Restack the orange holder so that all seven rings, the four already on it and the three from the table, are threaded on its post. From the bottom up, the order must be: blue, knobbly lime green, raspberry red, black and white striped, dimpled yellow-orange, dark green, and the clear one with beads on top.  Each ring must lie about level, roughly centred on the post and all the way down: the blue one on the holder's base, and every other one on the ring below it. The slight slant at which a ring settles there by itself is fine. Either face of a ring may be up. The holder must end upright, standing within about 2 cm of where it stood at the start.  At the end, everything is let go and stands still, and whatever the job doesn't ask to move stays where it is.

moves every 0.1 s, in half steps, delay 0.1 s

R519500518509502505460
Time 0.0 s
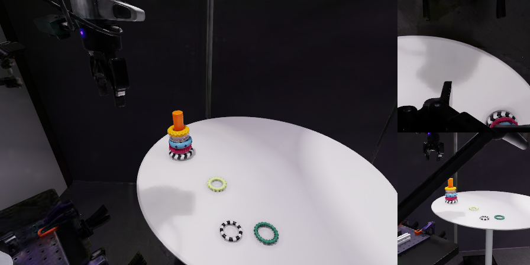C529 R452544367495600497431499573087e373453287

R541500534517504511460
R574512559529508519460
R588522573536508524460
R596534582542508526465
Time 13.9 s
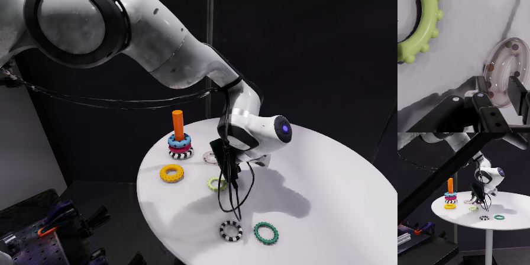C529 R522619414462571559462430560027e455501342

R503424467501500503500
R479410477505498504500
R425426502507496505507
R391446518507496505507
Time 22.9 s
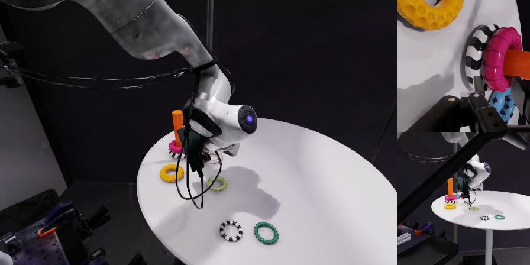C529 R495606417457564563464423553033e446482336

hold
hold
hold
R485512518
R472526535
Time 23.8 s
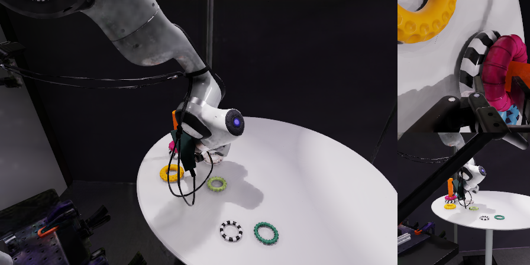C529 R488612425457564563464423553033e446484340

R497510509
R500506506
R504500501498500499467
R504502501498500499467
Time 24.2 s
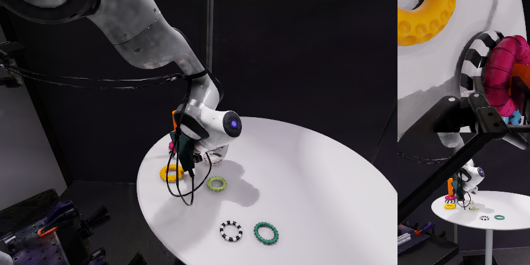C529 R488614426457564563464423553031e446486341

R502502501498500499471
R500502500500500500473
R500502500500500500473
R500502500500500500473
R503480497
R505458493
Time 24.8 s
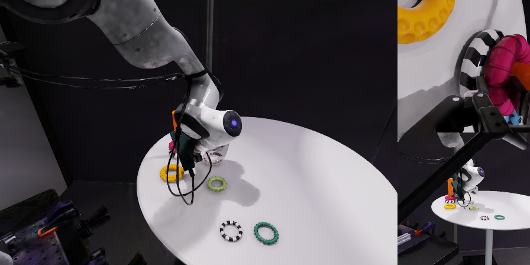C529 R488614427457564563464423553027e446485341

R502422494
R496404494
R492400497
R492402497
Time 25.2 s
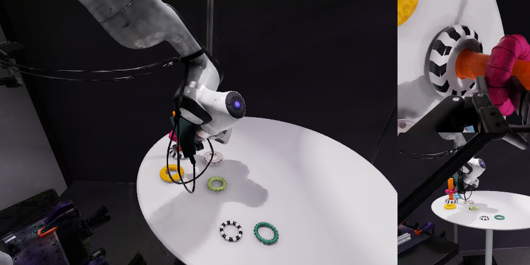C529 R489598426457564563464423553027e441477337

R494404500
R494402498
R497398501
R501394503
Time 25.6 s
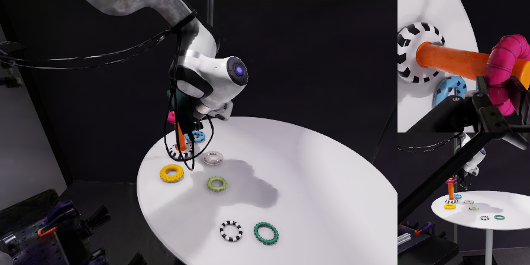C529 R488578426457564564464423553027e434469333

R540426530496506499490
R576462553494510498490
R598518570494512498490
R599544568494512500490
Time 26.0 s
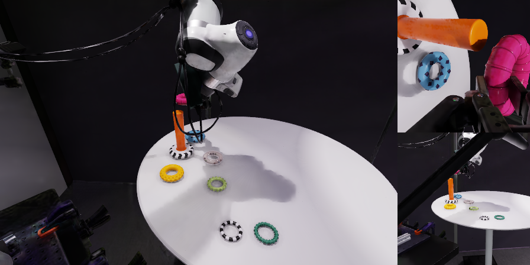C529 R499565433462566564466425557027e433469333

R591564559494512498490
R583568558494512498490
R572584552496514499490
R568590548497512497490
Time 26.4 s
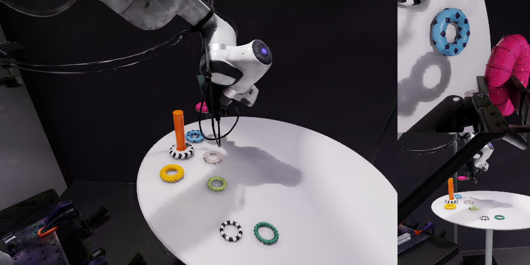C529 R517580445469570565471428563027e445486343

R563596544497512497490
R561596544496512499490
R545600534498510499490
R536600524499508497490
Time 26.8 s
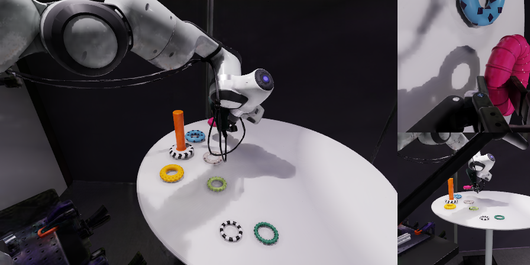C529 R530604454476572565476431568027e453509350

R519576511
R509550510
R503524503
R504518501
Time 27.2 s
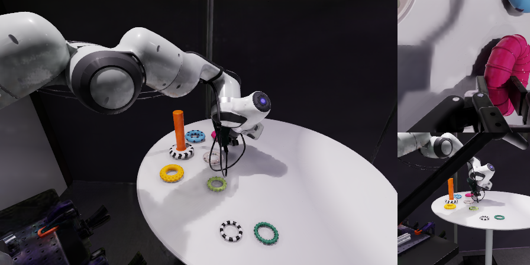C529 R532617456478573565477431569027e455522352

R502506501502500501514
R503502499500500500507
R501502496500500500507
hold
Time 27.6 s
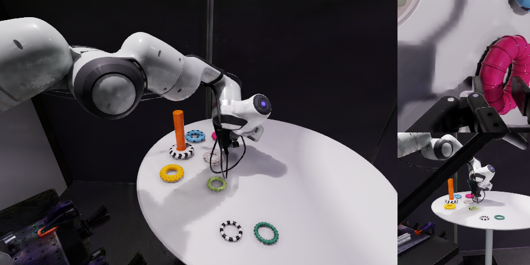C529 R532619456478572565477431569034e455524352

R502496501
R500496500
R500496500
hold
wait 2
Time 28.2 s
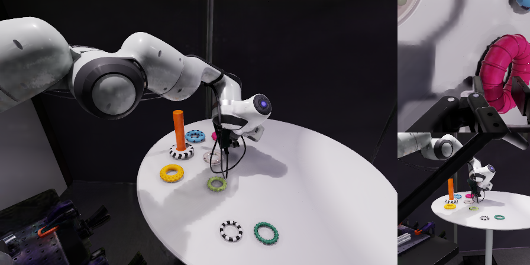C529 R532618456478572566477431568034e455524352

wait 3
R505482487
R510466472
R499438461498488499500
R481428463496474501500
R449444481496460501500
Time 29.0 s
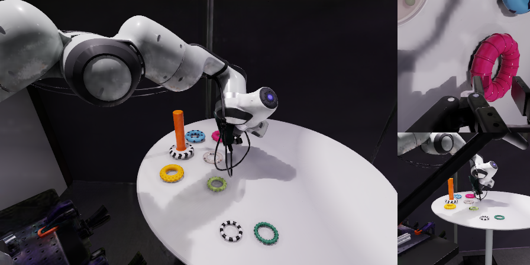C529 R532609450474572564472431567034e456517350

R427468497498450499500
R417504506499452502500
R425520507499458502500
R453534506502476501500
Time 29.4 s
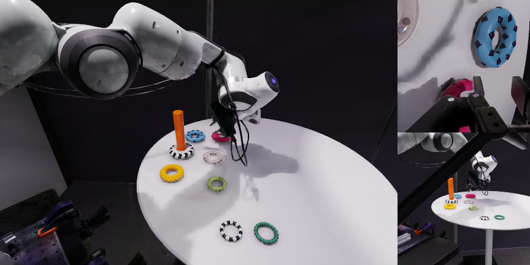C529 R517603449454572551452431554034e455515350

R480538508500494500500
R499520504
R499506502
R503498503
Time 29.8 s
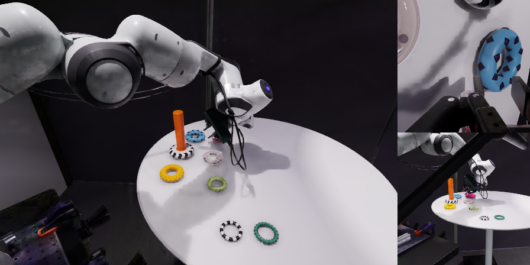C529 R512609450450572548449430550034e455519351

hold
hold
hold
R489520513
R477538528
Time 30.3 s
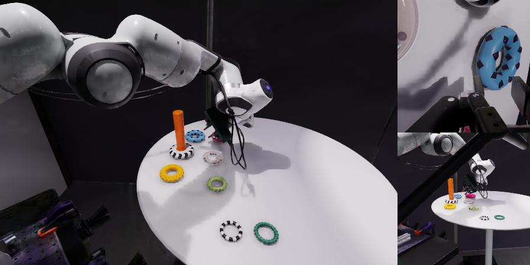C529 R512609451450572548449430550034e455519352

R472548536
R475542533
R485526518
R491518512
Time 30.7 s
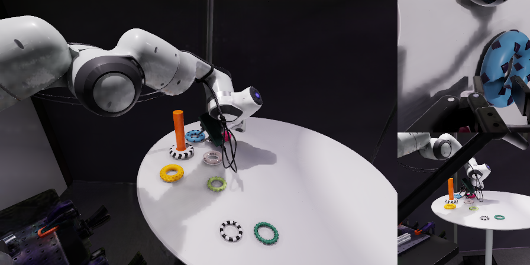C529 R506618457450572548449431551034e453524355

R495512509
R495510509
R498506506
R499508504
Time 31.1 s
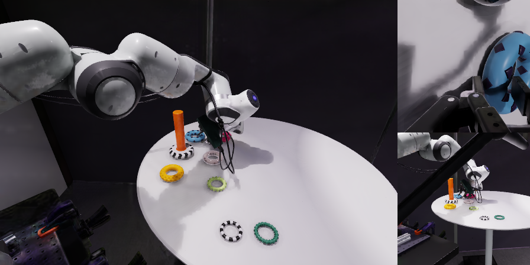C529 R505620458450572548449431550034e453526355

R497508503
R497510503
R497512503e499514504
R497512503
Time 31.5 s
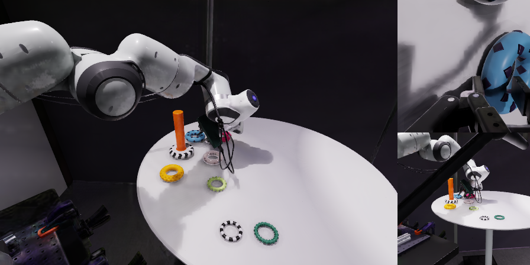C529 R505620459450572548449430550034e453526355

R495514502498498499466
R495514502498498499466
R497512503498500499469
R499506497498500499473
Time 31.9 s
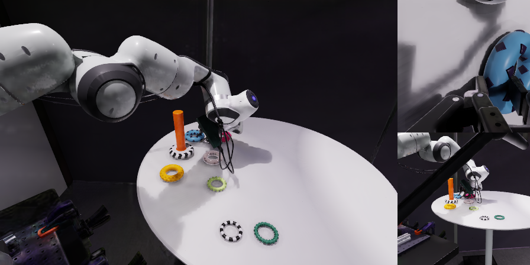C529 R504620459450572548448430550028e453527356

R499506497498500499473
R499506497500500500473
R499506497
R499506497
R499506497
R499506497
R499482497
R499460497
R499420496
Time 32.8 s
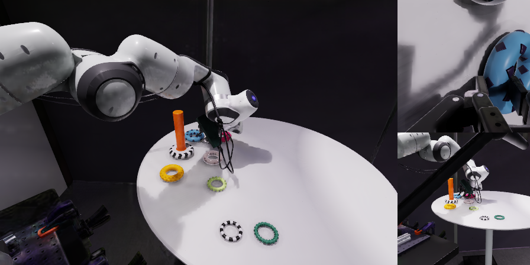C529 R504619459450572548449430550028e452524355

R497398490498504499490
R490388479498508499490
R487390476500510500490
R484392469500510500490
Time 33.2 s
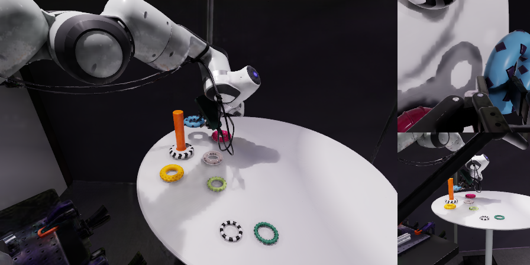C529 R504598457452572549450431552028e450506353

R483394464500510500490
R475398452500512500490
R469402446500512500490
R464418429500512500490
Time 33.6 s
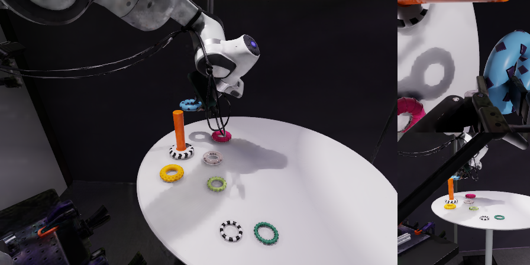C529 R500575449456573553454431556028e442484345

R461426420502512501490
R457452414502510501490
R456470416503508499490
R467492439
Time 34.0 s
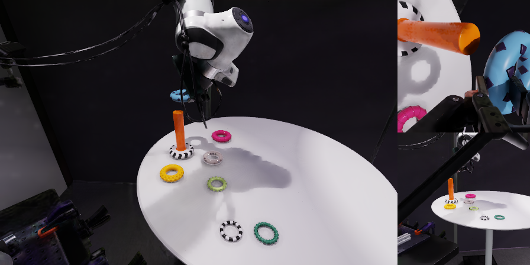C529 R492562433459572556459431559028e430467333

R477500458
R491502484
R498500495
hold
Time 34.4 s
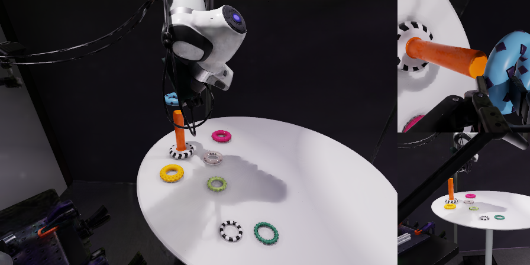C529 R488562425460572557459431560027e425462328

hold
hold
hold
hold
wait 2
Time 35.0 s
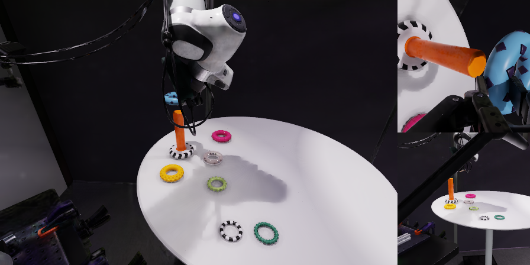C529 R488562425461572557459431559027e425462329

hold
R501526504
R501552509
R503564510
R504552508
R505532504
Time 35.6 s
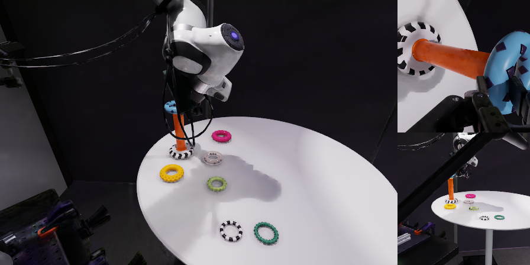C529 R488571426461572557459431559027e428464331

R504532501
R504550501
R504564501
R504582501
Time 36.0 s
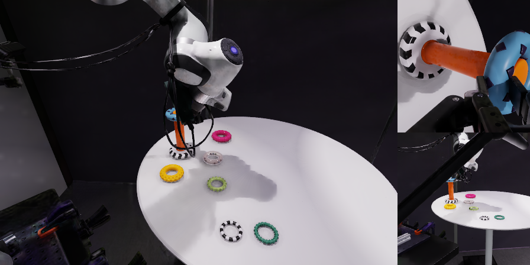C529 R488582426461572557459431559027e432468334

R504592499
R506596500
R506596500
R508582503
